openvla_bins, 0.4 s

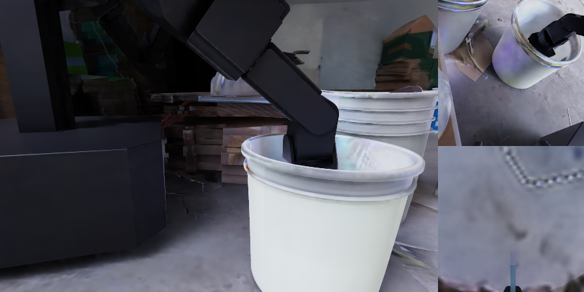R 167 161 419, 10 97 20, 100 -10 -1, 0. L -61 -426 814, 57 65 -50, -46 -25 -85, 28. Camera 352, 0 -97 -24

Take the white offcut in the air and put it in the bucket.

128 144 131 128 128 128 0 128 128 128 128 128 128 76
